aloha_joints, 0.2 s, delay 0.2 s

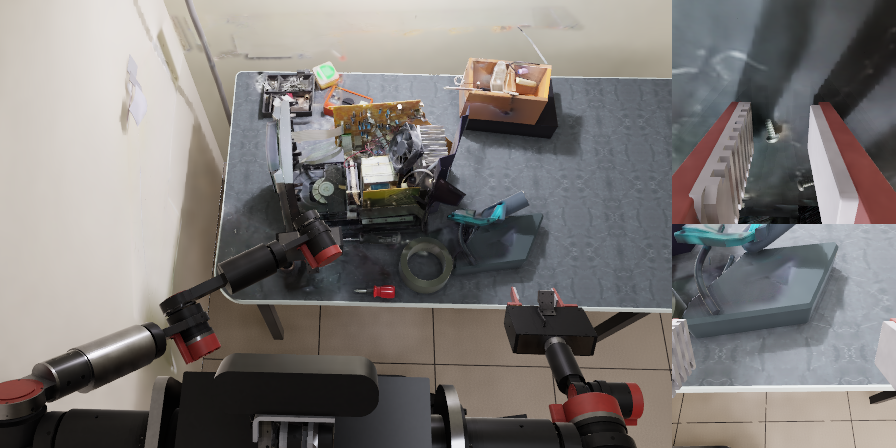R joints 66 -70 -70 -135 27 64 1, 308 -415 201, 76 -2 -65, -1 -100 2, 70. L joints -123 -119 146 -37 -8 77 114, 445 36 15, 10 2 -99, -14 99 0, 20. Camera -39 -47 1383, 38 2 -92, 2 -100 -1
[-2.155, -2.072, 2.553, -0.652, -0.147, 1.337, 1.982, 0.29, 1.149, -1.215, -1.217, -2.352, 0.463, 1.125, 0.021, 1.00]

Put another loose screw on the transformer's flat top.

[-2.156, -2.076, 2.554, -0.636, -0.144, 1.322, 1.985, 0.30, 1.149, -1.215, -1.217, -2.352, 0.463, 1.125, 0.021, 1.00]
